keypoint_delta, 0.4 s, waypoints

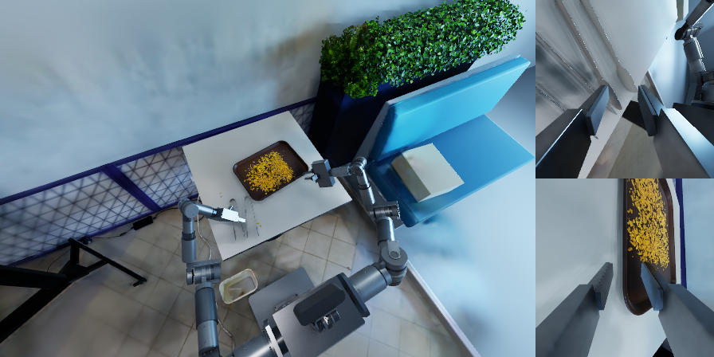R 227 1157 689, -74 63 26, -39 -70 59, 30. L -137 1102 394, 71 70 2, 68 -68 -26, 30. Camera 1203, 0 87 50, 100 0 0

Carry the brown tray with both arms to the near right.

R493511508495493507505509494 L500500500497503501503497499
